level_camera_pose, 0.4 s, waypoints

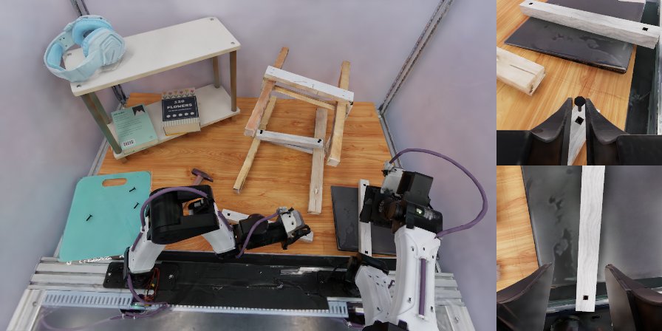R 380 719 324, 12 82 55, 98 0 -20, 55. L 196 774 304, 96 7 26, 26 0 -97, 9. Camera 846, 2 82 57, 100 -3 0
R595680331512582555598500480055 L549694326596507526526500403009

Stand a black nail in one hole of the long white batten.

R595680331512582555598500480054 L549698326596508526526501403000
